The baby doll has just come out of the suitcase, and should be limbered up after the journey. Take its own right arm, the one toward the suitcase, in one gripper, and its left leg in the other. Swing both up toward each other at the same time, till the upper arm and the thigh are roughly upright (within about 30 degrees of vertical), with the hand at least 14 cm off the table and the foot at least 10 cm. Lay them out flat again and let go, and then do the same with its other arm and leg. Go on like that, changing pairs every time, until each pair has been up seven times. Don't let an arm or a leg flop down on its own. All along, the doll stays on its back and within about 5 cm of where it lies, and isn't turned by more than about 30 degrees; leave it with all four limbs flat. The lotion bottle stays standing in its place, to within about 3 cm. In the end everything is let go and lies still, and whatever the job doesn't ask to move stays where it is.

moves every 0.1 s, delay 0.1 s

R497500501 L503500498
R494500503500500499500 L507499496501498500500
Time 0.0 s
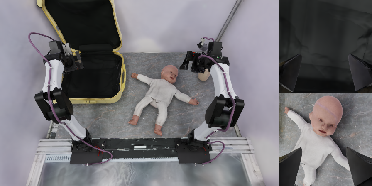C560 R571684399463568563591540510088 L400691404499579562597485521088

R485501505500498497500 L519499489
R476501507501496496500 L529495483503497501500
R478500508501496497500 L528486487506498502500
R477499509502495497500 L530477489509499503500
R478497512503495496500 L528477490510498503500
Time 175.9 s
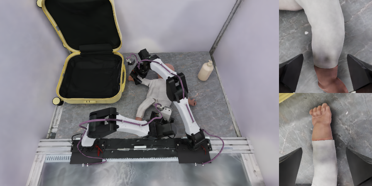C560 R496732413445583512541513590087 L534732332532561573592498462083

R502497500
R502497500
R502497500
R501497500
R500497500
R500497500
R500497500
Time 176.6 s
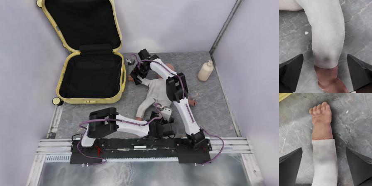C560 R496733412445583512541514590087 L534732332531561573592498462083

R499497500
R499497500
R499497501
R500497501
R500497501
R499497501
R499496501
R499496501
R499496501501500501460 L500501500500500500460
R499497501501500501460 L500501500500500500460
R493493506504499505460 L497502498497500502460
R487488512507499510478 L494504496495500504482
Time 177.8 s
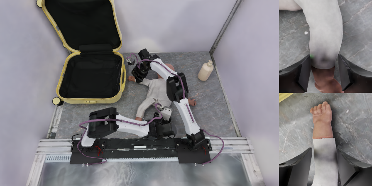C560 R496732413445582513541513590043 L534732332532561573592498462048

R484478513511498517482 L492502494491500505483
R481467515514497523485 L490500492488501507483
R483459512515497527485 L490496490486501507483
R486453512516497529485 L491492488485501507490
R490451510516497529490 L491488489485501507490
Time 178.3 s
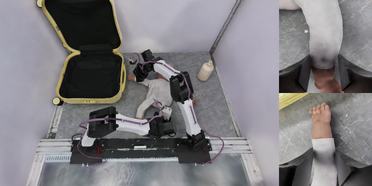C560 R496727412432571518538513592042 L534731332530566568592497462048

R493451509516497528490 L490485490485501507490
R497453507515497527490 L489482490485501506490
R499456505515497526490 L489480490485501506490
R501458504514497525490 L489477490485501505490
R503459502514497524490 L489474491486501505490
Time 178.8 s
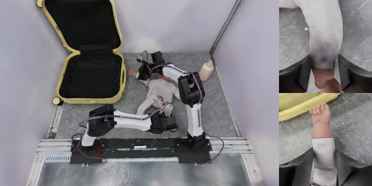C560 R499717411417549526536511593042 L534728331527576560593496462048

R505462501514497523490 L489471494487501505490
R506463500513496523490 L490467496488501505490
R507465500513496521490 L492464501490501504490
R508467499512496520490 L494462503492501503490
R509468498512497519490 L496463507494501502490
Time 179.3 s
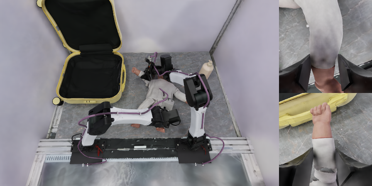C560 R504710408408527530534510594042 L533720331525583550593495462048

R510469497512497518490 L498463512495501501490
R510471497512497517490 L500466517497501500490
R510473496511497517490 L502469522
R510475496511497516490 L505474526
R510476496510497515490 L507476530500500498490
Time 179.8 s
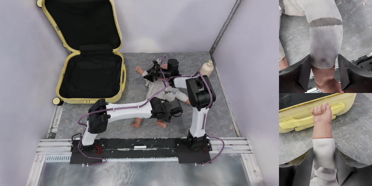C560 R509707406406511532533509594041 L534711336525585546592495461048

R509480496509497513490 L509480534
R507484496509497512490 L509483536502499497490
R504489497508496510490 L510487535502498496490
R503493498507496508490 L508490532502497496490
R502497500505497505490 L506493526501497497490
